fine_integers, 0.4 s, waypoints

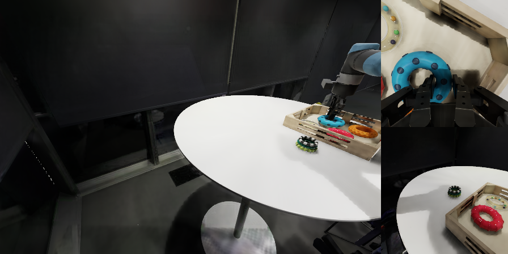R 514 -360 40, 0 0 -100, 48 -88 0, 28. Camera 278 551 364, 76 -43 -50, -50 -87 -2
51447,-36044,4027,30422,7702,60,2781

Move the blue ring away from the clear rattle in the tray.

51383,-35984,3395,30429,7713,64,31
